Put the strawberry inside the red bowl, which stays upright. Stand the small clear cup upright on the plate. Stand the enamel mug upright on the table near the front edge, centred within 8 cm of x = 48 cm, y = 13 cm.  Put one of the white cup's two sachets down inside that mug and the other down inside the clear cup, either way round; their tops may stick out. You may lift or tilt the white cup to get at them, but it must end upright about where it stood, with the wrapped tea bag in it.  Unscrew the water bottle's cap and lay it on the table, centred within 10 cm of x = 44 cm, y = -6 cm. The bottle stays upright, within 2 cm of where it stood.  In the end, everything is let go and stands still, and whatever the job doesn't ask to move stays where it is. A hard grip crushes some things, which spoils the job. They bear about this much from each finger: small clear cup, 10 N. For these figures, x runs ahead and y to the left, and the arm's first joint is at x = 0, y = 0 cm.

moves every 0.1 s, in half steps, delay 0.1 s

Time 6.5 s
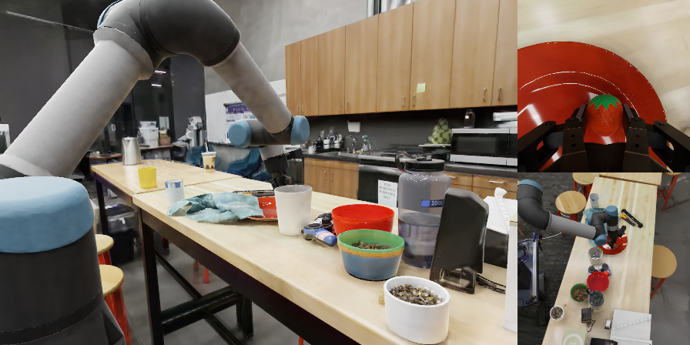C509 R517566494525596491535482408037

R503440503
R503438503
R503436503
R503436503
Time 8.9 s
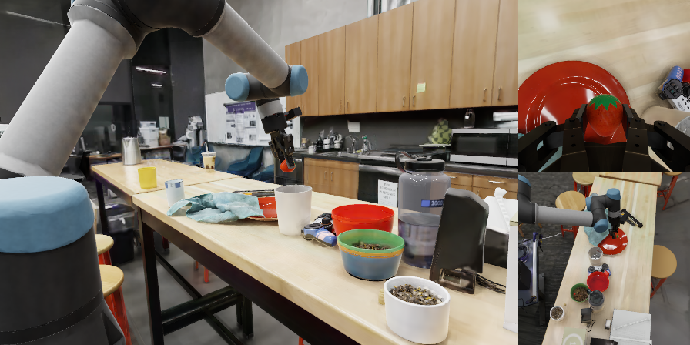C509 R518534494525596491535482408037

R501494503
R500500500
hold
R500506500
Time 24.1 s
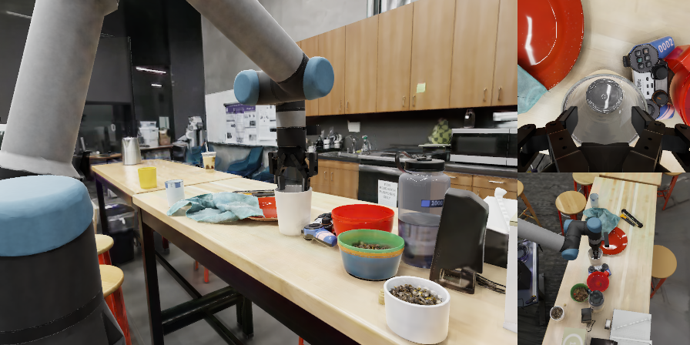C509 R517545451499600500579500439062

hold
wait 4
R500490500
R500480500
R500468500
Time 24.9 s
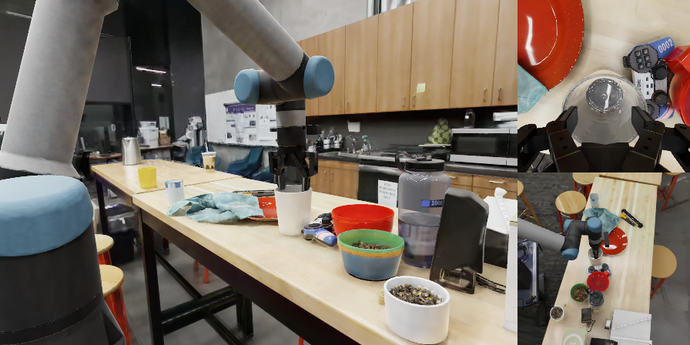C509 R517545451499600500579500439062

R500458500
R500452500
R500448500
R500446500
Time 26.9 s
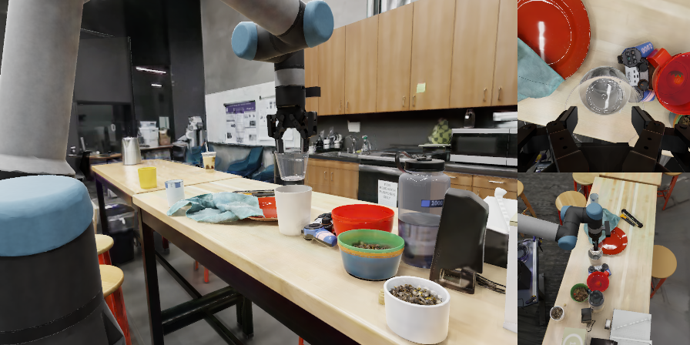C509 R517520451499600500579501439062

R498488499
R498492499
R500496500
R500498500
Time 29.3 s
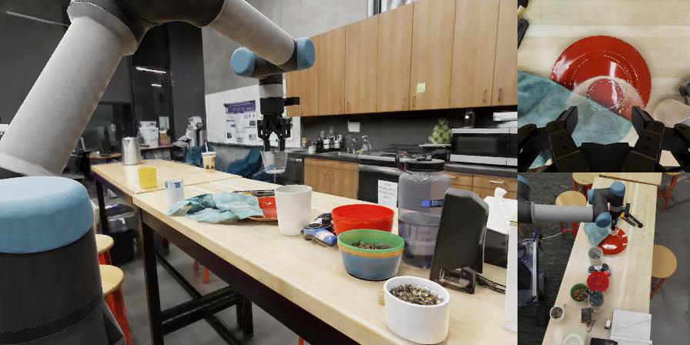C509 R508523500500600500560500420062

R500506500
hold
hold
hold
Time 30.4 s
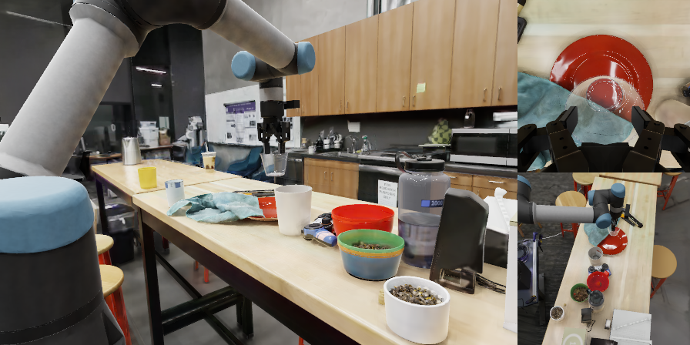C509 R508526501500600500560500420062

R498548499
R498548499
R499550497
R500550500
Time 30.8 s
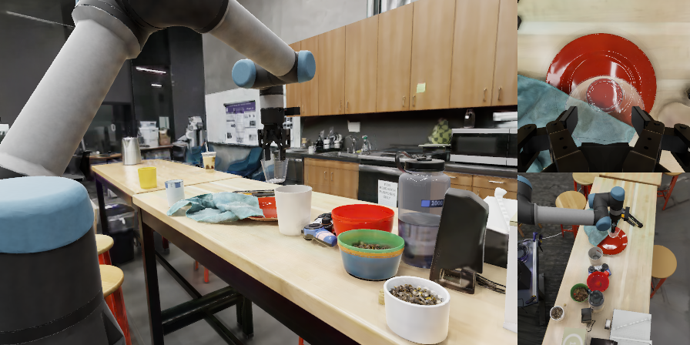C509 R508532501500600500560500420062

R500552500
R500554500
R500550500
R498550499
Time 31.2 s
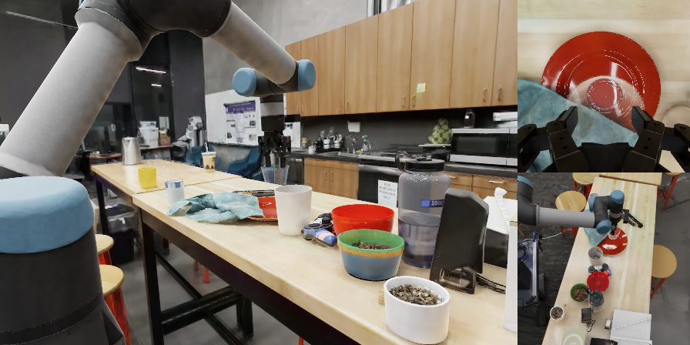C509 R508538501500600500560500420062

R498550499
R499552497
R498552499
R500554500
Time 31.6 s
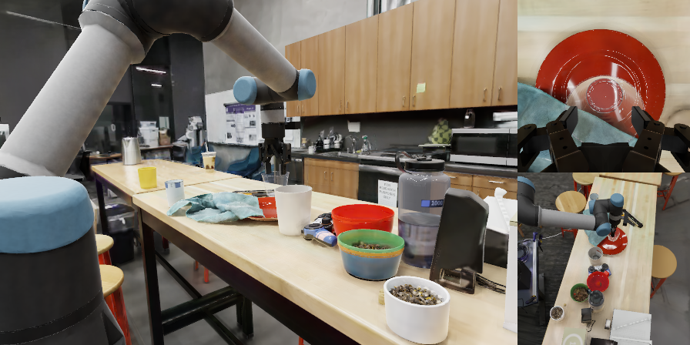C509 R508543501500600500560500420062

R500550500
R500544500
R498538499
R499534497
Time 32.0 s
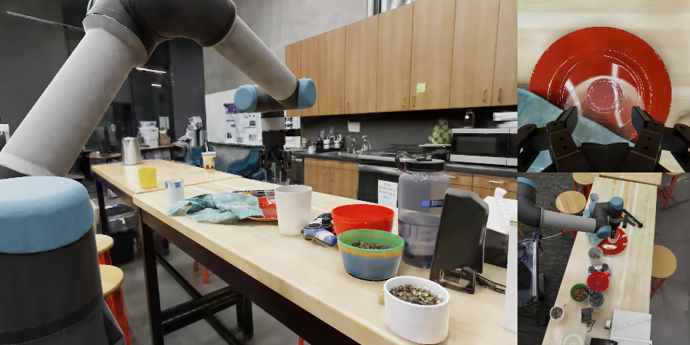C509 R508549501500600500560500420062

R499530497
R499524497
R498516499
R498512499500500500494
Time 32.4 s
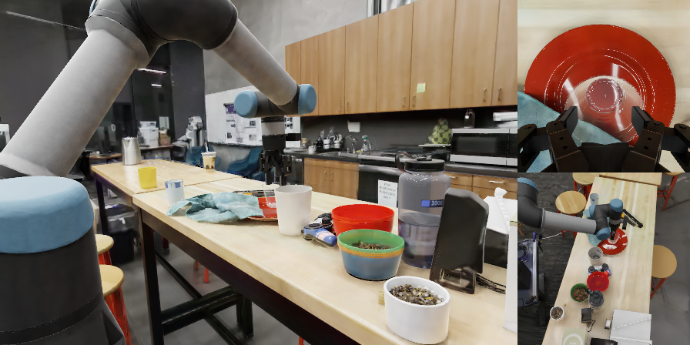C509 R508551501500600500560500420062

R500508500500500500494
R500506500500500500494
R498504499
R499504497
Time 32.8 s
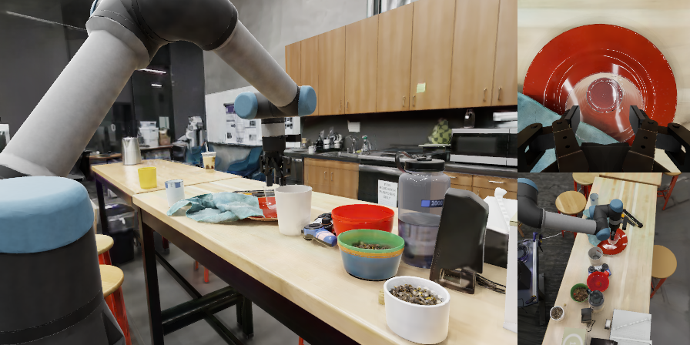C509 R508552501500600500560500420057

hold
hold
hold
hold
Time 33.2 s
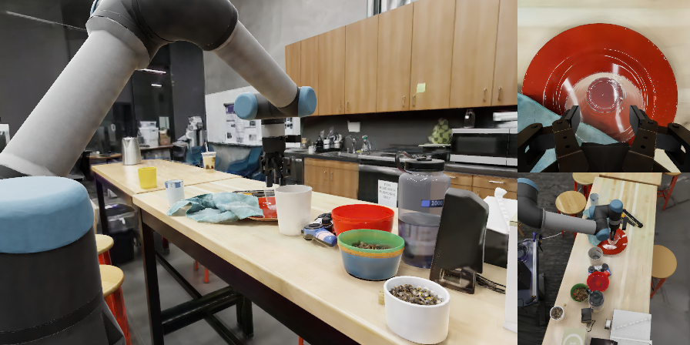C509 R508553501500600500560500420057

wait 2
R500490500
R500480500
R500468500
R500456500
R500446500
R502440501
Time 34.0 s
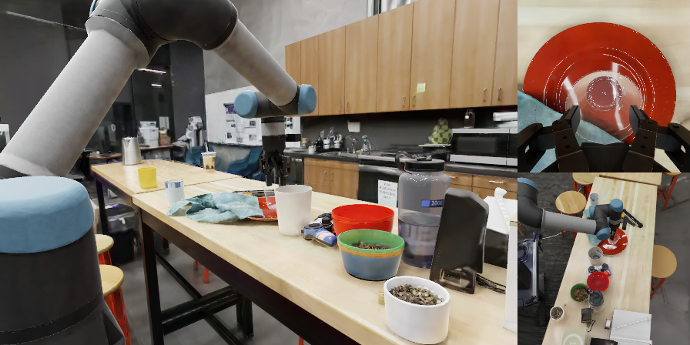C509 R507550500499600499560500420057

R501438503
R503436503
R503438503
R503450503
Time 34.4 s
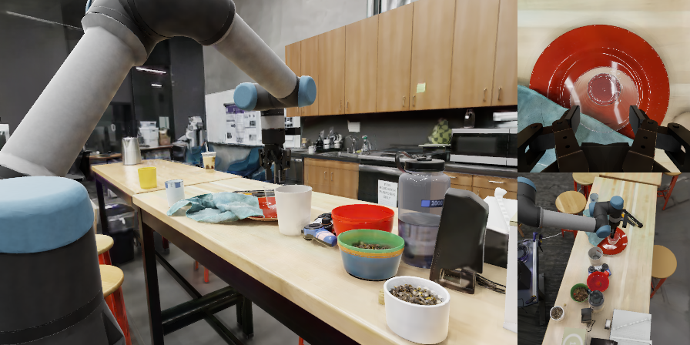C509 R507545500499600499560500420057

R503462503
R503472503
R501478503
R501482503
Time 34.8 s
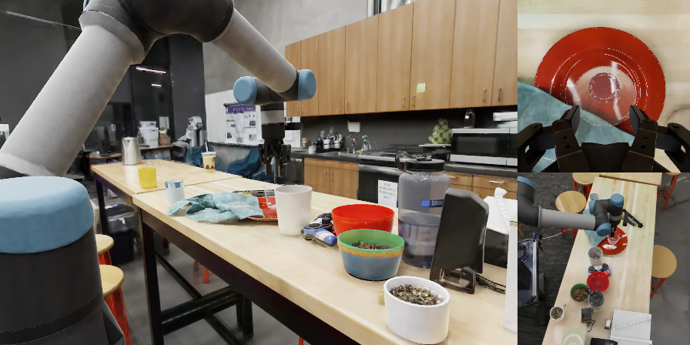C509 R507542500499600499560500420057

R502488501
R502494501
hold
hold
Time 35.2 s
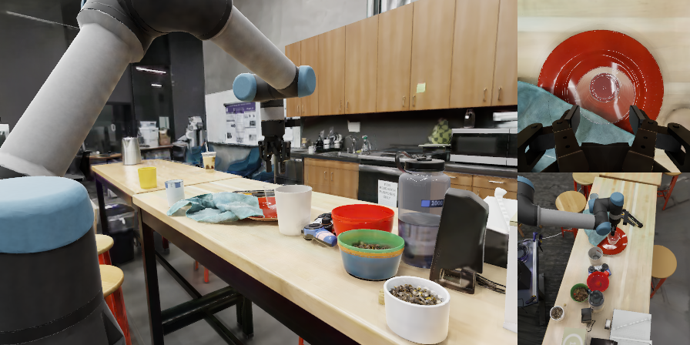C509 R508540501500600500560500420057

hold
R500504500
R500504500
R500504500
R500504500
R500504500
R500504500
R498504499
R507502485500504500500
R523494449500516500500
R543484394502532501500
R562472333505550502500
R568468276507566503500
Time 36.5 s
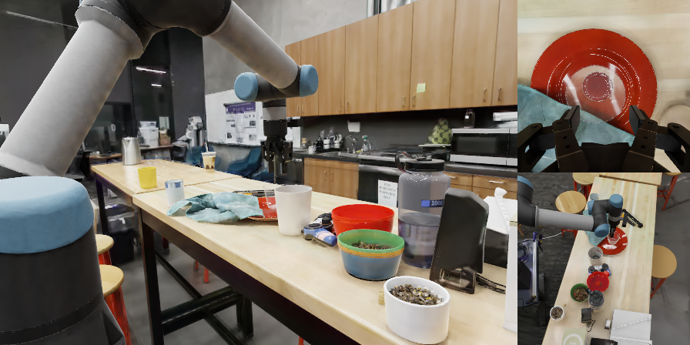C509 R511539493500600500554501416057

R559470237510578502500
R539478287508562501500
R521486282508564501500
R503496289508562501500
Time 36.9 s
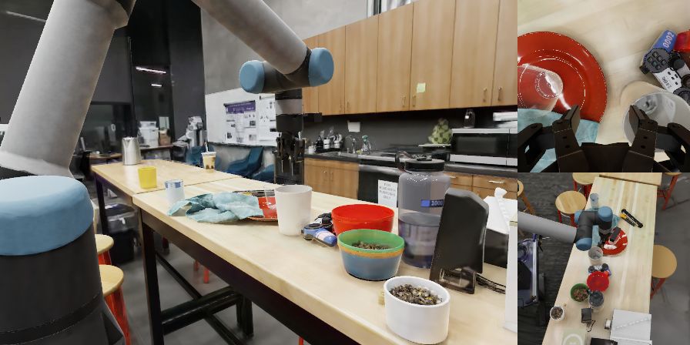C509 R518536465499600504528504404057

R493502302508560501500
R486504336506550501500
R486504389504534502500
R490502434504522502500
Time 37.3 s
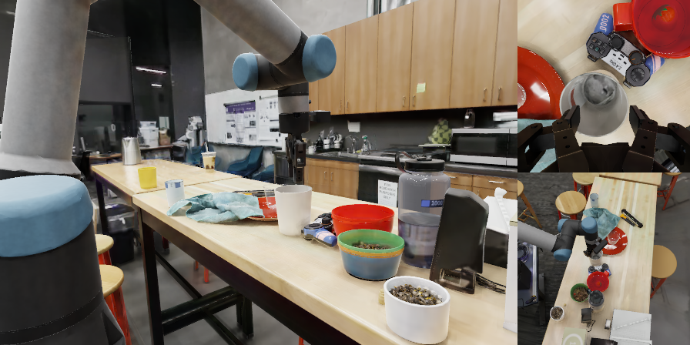C509 R518537443500600507505507400057

R494500464502512501500
R497498483
R497496492
R498496495
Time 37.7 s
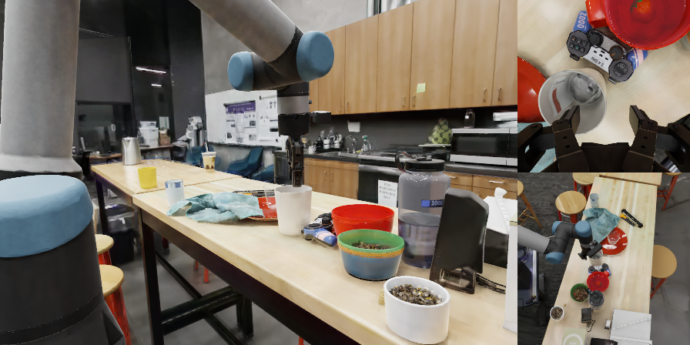C509 R517537439500600507500507400057

R499496497
hold
hold
hold
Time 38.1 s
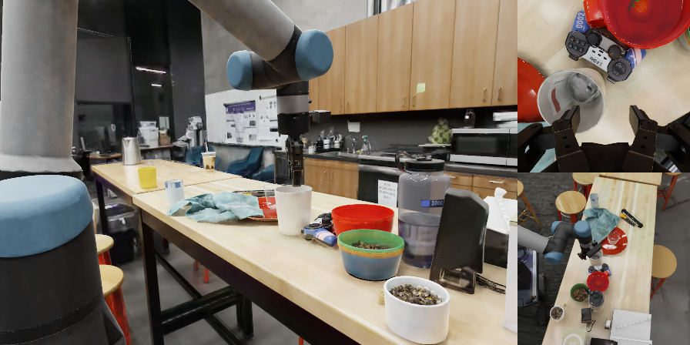C509 R517536438500600508500508400057

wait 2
R497512503500506500468
R492524503500516500468
R489534504500522500468
R489544504500520500490
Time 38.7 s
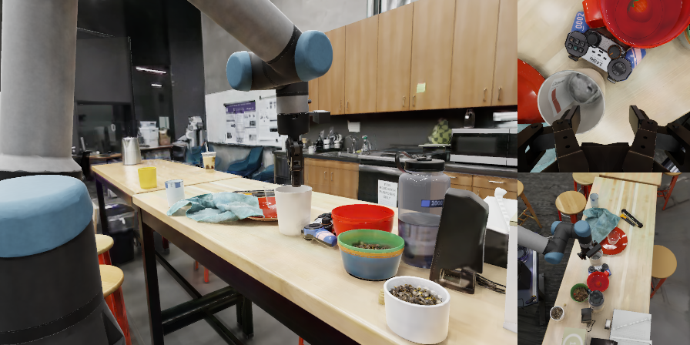C509 R517538439500600508496508400041

R492550503500514500484
R496552505500508500500
R497544503
R498540504
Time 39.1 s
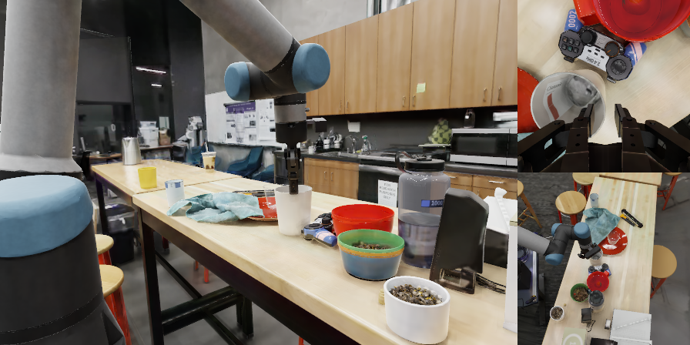C509 R516543439501600508490508401025

R498536504
R497528501
R497520501
R497512501497500501475
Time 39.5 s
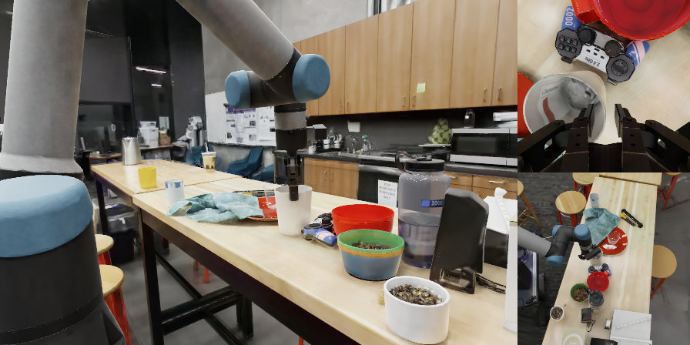C509 R516546439501600509490509401025

R497506501497500501475
R498504499499500502475
hold
R500504500500500500490
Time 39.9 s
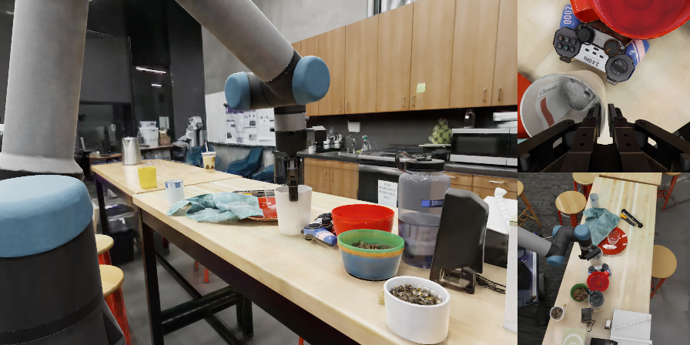C509 R516546439501600508490508401004

hold
R499502497503500499500
R498498495506500501500
R497502483518500499496
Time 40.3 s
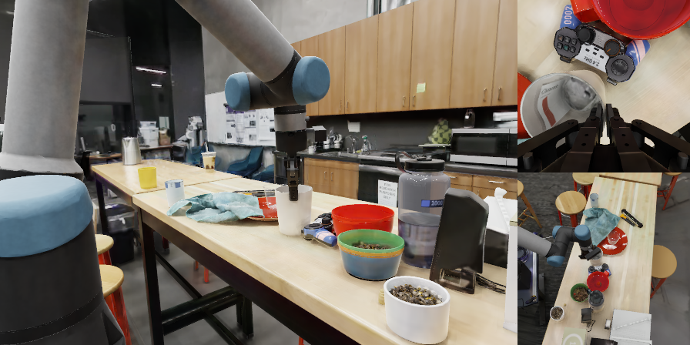C509 R516546439501600509489509401004

R496506474528500497496
R496508470532500497496
R496510465539500496496
R495512463542500495496
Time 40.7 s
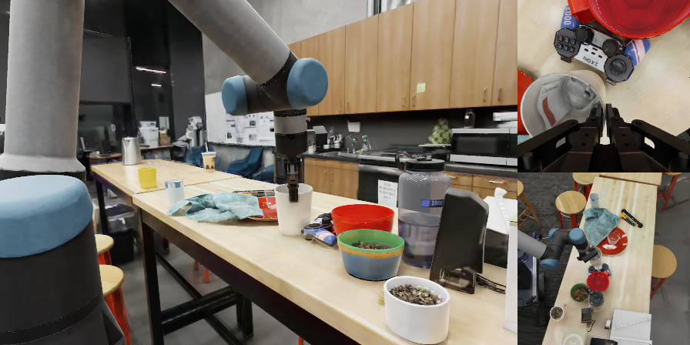C509 R515547436502598520490520403004

R495514463541500496496
R493514462542500495496
R494516460544498495496
R493514462541498496496
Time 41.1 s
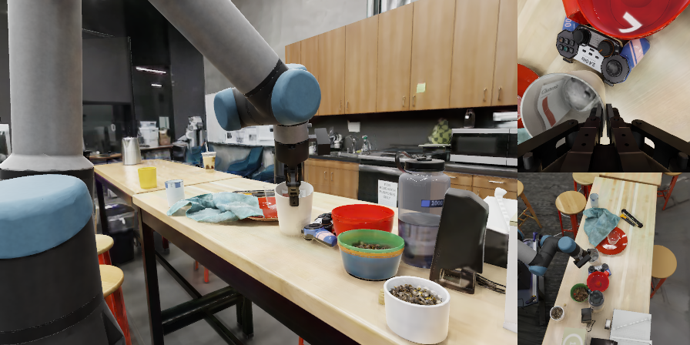C509 R515548432504593537490537408004

R495510472529498498496
R496506480519500497496
R498502490510500498496
R498500495
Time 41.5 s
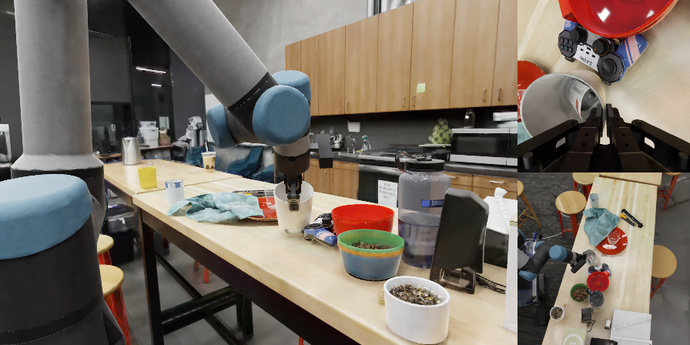C509 R515550429505588548491548413004

R500496509491500500496
R503492519478500501496
R502490525472500503496
R503488532465500504496
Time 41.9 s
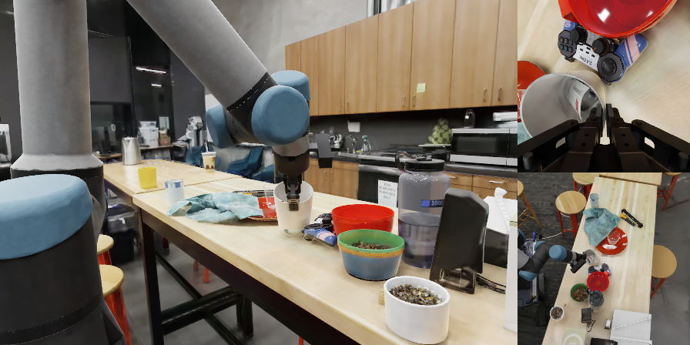C509 R515549430505590544491544411004

R503488537461500504496
R502488534461500504496
R502490534461500504496
R502490534461500504496
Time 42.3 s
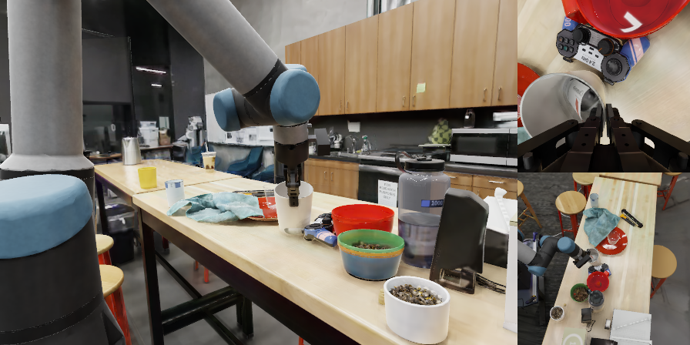C509 R515548434503595530490530405004

R502490534463500505496
R503492528470500504496
R502494525472500503496
R503496523475500502496
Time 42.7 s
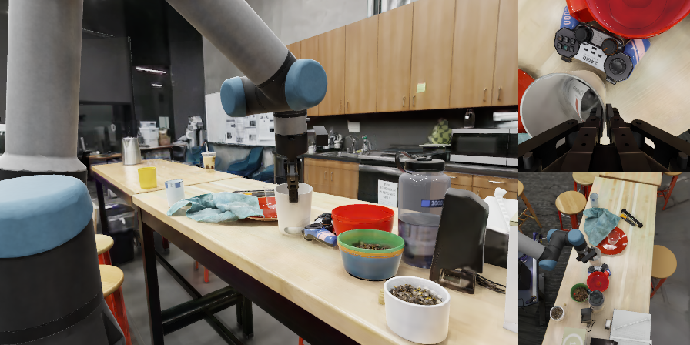C509 R515547437501599516490516402004

R501496518482500501496
R501498513487500501496
R500502509493500501496
R500506504
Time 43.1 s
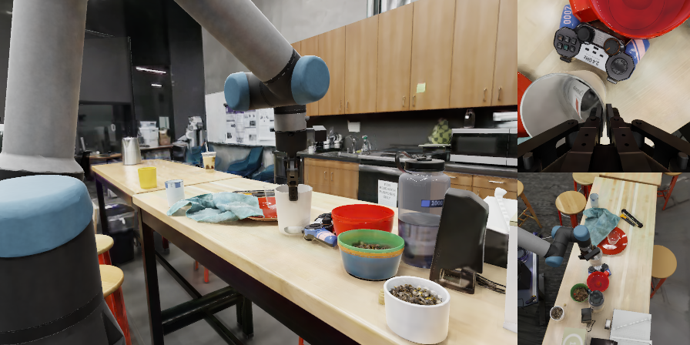C509 R515546439501600509490509401004

R500506504497500501528
R501506503498500499528
R501506503498500499528
R499506502498500499528
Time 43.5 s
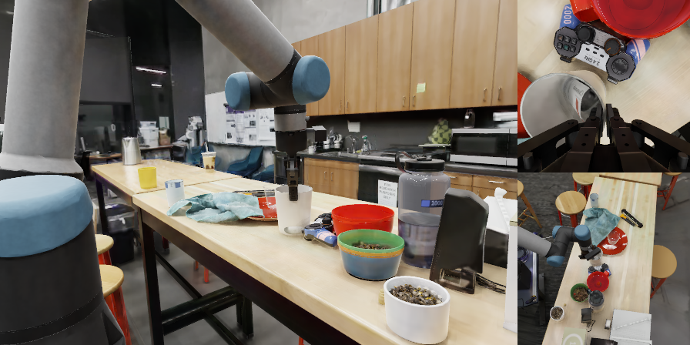C509 R516546439501600508489508401016

R500492500500500500515
R498480499
R498468499
R499456497
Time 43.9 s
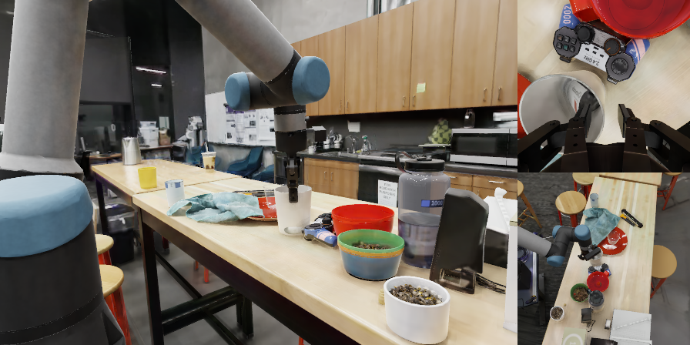C509 R515546439501600508489508401031

R501456498
R503464499
R503474499
R502484501
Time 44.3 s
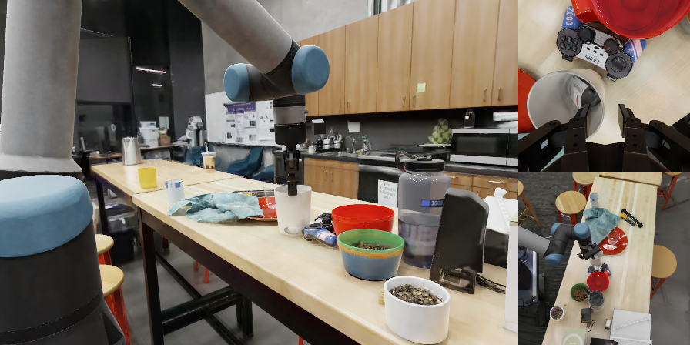C509 R515542439501600508489508401031

R502488501
R502492501
R504492502
R504494502
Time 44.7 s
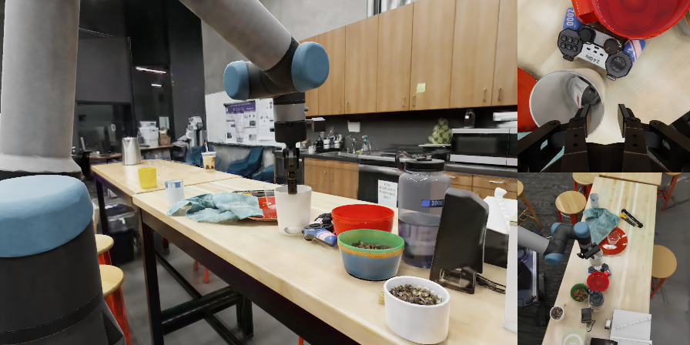C509 R515541439501600508489508401031

R502496501
hold
hold
hold
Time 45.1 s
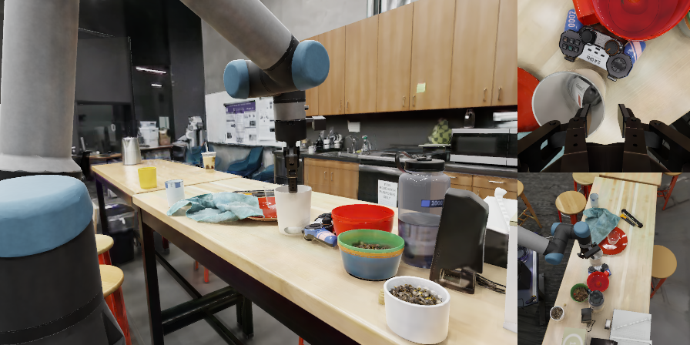C509 R516540439501600508490508401031

hold
hold
R500500500500500500490
R500500500500500500490
R500500500500500500490
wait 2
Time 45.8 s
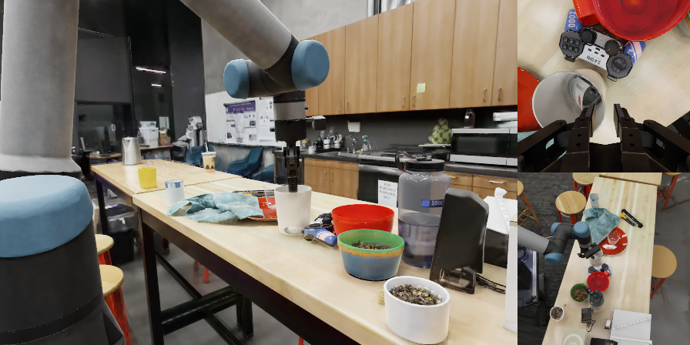C509 R516540439501600508490508401021

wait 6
R500502509488506503500
R499502517478512505500
R499502526469518506500
R497504531462520507500
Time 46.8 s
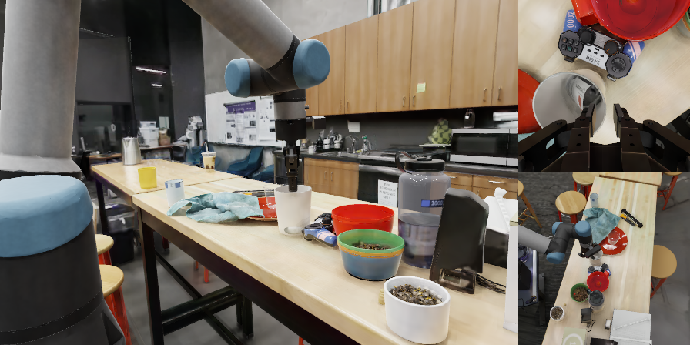C509 R516540440500600503486503401021

R497504536459522508500
R496504538457524507500
R499514537466518507500
R500522535476512505500
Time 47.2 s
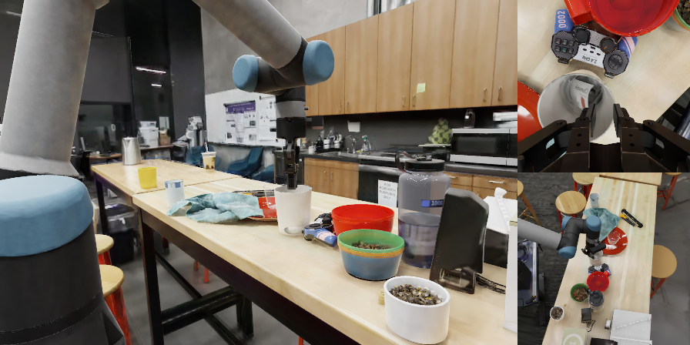C509 R516540444496599487477486404021

R502532534486506502500
R503538532493504501500
R504538530
R504542520
